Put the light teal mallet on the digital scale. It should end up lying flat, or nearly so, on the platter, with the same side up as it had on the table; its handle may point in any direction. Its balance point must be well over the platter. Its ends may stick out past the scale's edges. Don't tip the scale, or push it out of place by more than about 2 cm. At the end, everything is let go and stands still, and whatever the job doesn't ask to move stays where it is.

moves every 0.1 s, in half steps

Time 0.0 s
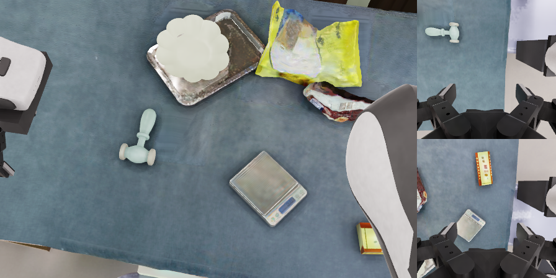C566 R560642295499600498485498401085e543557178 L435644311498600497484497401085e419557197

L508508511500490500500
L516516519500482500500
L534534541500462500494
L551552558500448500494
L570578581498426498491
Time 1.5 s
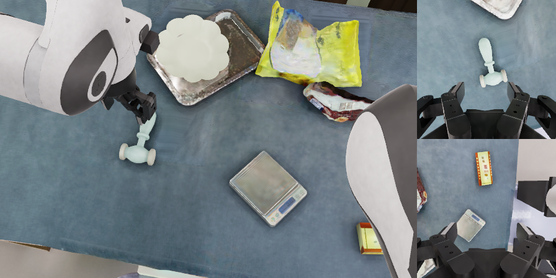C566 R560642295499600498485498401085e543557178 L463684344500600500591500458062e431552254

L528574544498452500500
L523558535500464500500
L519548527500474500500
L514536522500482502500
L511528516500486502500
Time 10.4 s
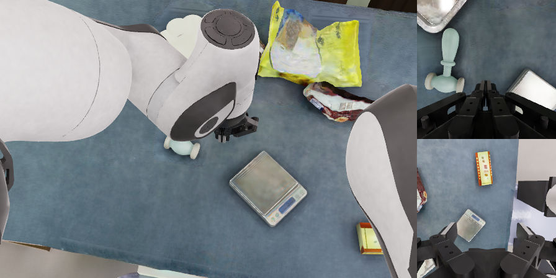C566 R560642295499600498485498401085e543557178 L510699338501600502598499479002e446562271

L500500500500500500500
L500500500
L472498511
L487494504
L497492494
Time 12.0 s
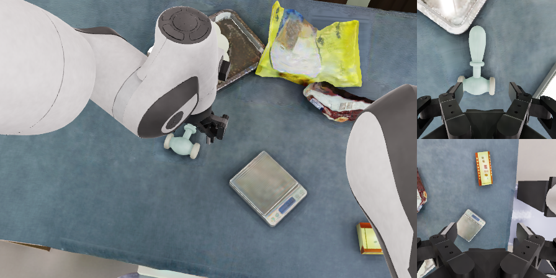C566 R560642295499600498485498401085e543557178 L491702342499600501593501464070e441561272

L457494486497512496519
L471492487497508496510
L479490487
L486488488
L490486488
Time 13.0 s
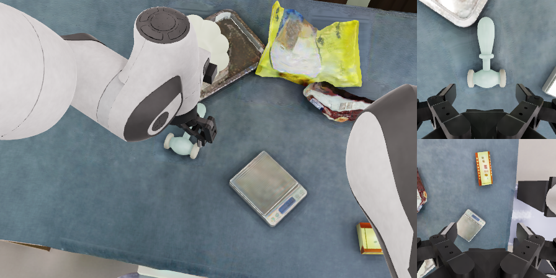C566 R560642295499600498485498401085e543557178 L486701340500600499592499460085e439559270

hold
L504502499
L504504501
L502504502
L503504504
L501504504
L501504504
L503504504
L503504504
L502504502
L502504502
L502504502
L502502502
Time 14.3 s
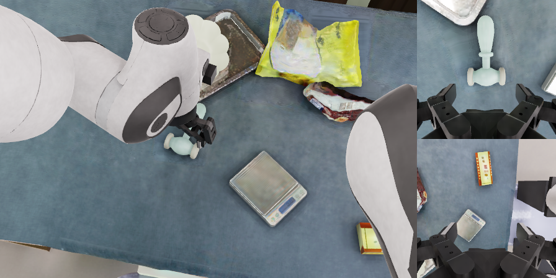C566 R560642295499600498485498401085e543557178 L486701340501600499592499460085e439559269

L503502504
L503500504
L503500504
hold
hold
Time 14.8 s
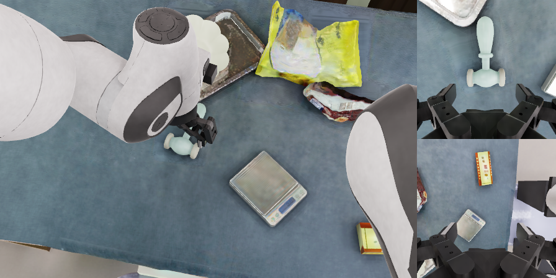C566 R560642295499600498485498401085e543557178 L487701340501600499592499460085e439559270

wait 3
L500518498
L500536498
L500550500
L498556502
L497552505
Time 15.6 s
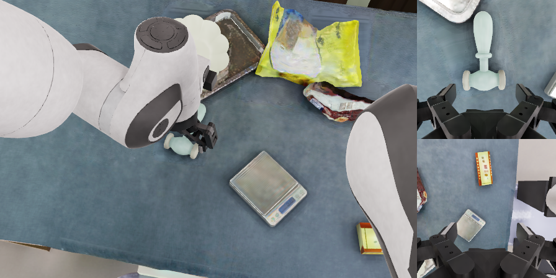C566 R560642295499600498485498401085e543557178 L487707339502600498592497460085e440562273

L497536507
L497528509
L497522509505500503500
L497520509505498503500
L497516507505498503500
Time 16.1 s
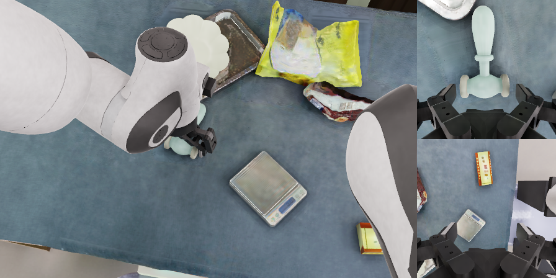C566 R560642295499600498485498401085e543557178 L487712339502600498592497460085e441565277

L497516505
L497518505
L497516507
L499512506
L499508506
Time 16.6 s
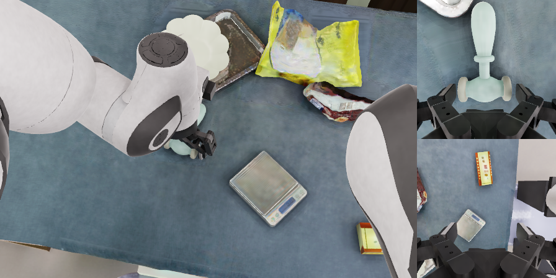C566 R560642295499600498485498401085e543557178 L487715339502600498592497460085e442566279

L499506506
L497502507505500503460
L497502507505500503460
L497502505505500503460
L497502505505498503460
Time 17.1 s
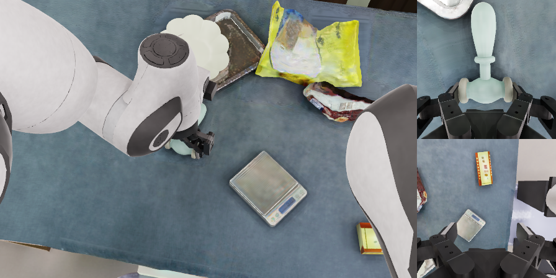C566 R560642295499600498485498401085e543557178 L487715340502600499592498460067e442566279

L496502503503498504460
L496502501500500502460
L496502501500500502460
L496502501
L496502501
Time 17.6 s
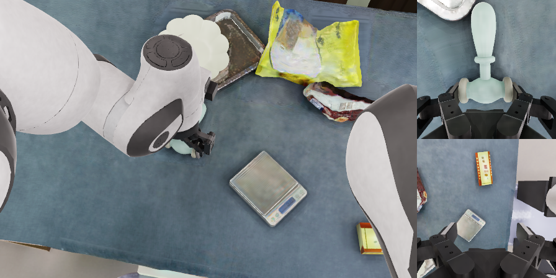C566 R560642295499600498485498401085e543557178 L487715340501600500592499460067e443566279

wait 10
L500494498
L500486498
L501470496
L503454495
L505442493
L508430490
L512432488
L512438486
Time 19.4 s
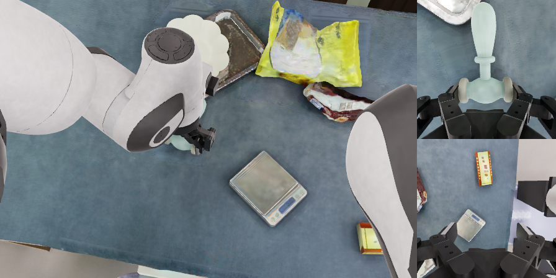C566 R560642295499600498485498401085e543557178 L487711341499600501592501460067e442564276

L509450484
L505460485
L503468483
L503470483
L503470483
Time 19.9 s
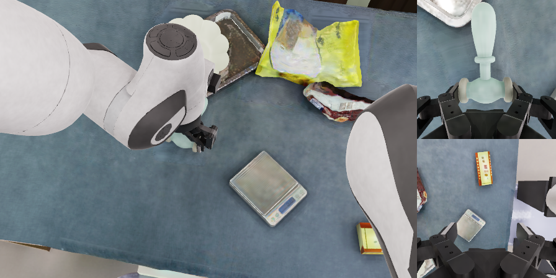C566 R560642295499600498485498401085e543557178 L488709341499600501592501460067e442563275

L503470485
L502472487
L498478490
L495486495
L495496497
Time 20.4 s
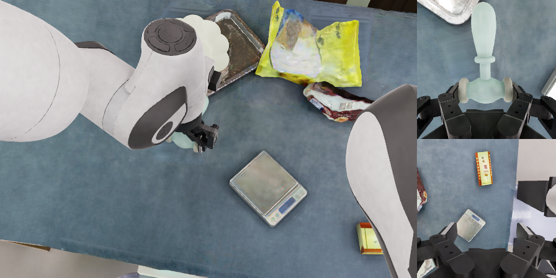C566 R560642295499600498485498401085e543557178 L488705339500600500592500461067e441561271

L498504500
L500506502
L503506504
L505506503
L505506503
L505506503
L505506503
L505506503
L505506503
L505504505
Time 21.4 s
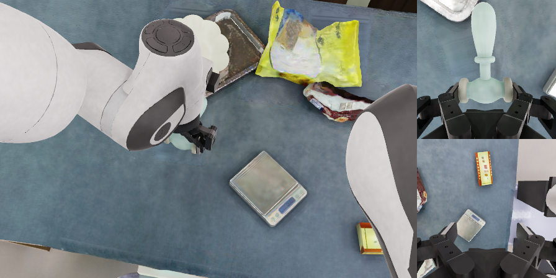C566 R560642295499600498485498401085e543557178 L487705338500600499592500460067e441561271

L505502505
L505502507
L505500505
L503500504
hold
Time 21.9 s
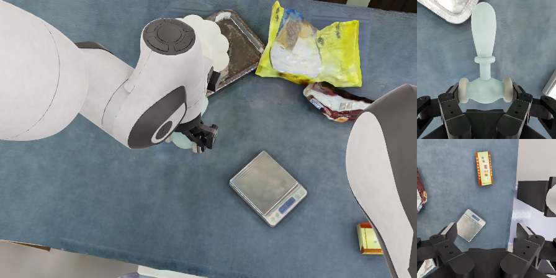C566 R560642295499600498485498401085e543557178 L488705339500600499592500460067e441561272

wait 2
L509498492
L518496487
L538490473
L556486459
L575484444
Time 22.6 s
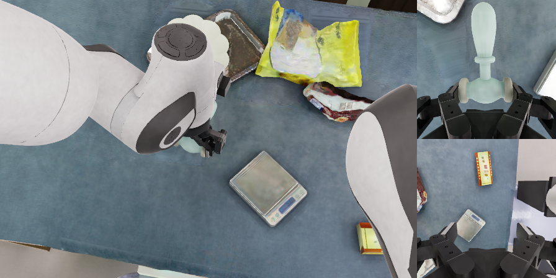C566 R560642295499600498485498401085e543557178 L494705336501600499591499458067e443561271

L589482431
L596482426
L596484424
L588490427500494502490
L579496433500494502490
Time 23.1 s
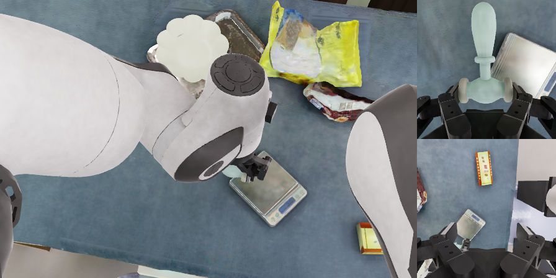C566 R560642295499600498485498401085e543557178 L513704322502600499591498458067e449561268

L567506445501494504490
L557514455501494504490
L543522468501496504490
L533528478501496504490
L519528491503496504490
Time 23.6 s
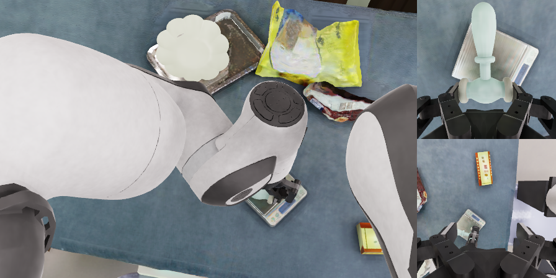C566 R560642295499600498485498401085e543557178 L524706312502600498591497459067e454563267

L510526500503496504490
L503520508505496503490
L498516511505496503490
L498510513505498503490
L498504511504498501490
